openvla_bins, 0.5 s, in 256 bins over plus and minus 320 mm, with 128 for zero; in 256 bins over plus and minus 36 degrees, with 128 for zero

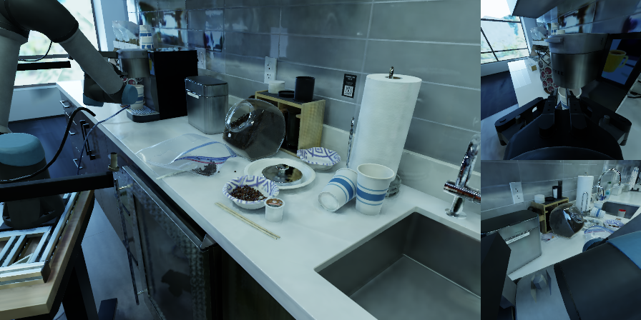R -563 -393 1477, 1 -11 99, 100 4 -1, 18. Camera 460, 1 -92 -40

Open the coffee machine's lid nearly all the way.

126 123 125 137 126 126 55
